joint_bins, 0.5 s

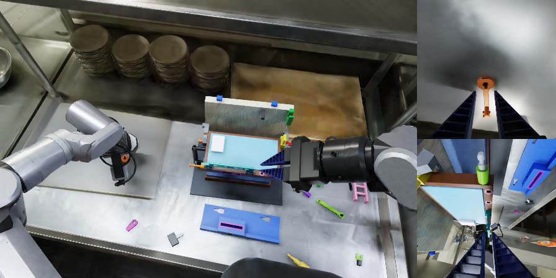R joints -68 -61 35 -101 73 -68 -138, 411 -24 216, 13 69 -72, -97 -6 -22, 13. L joints -79 78 -85 -79 -90 -58 44, 479 408 14, 19 8 -98, -38 92 0, 31. Camera 95 54 851, 50 10 -86, 19 -98 0

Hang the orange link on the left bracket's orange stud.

128 128 128 128 128 128 128 30 129 128 128 126 126 130 126 0
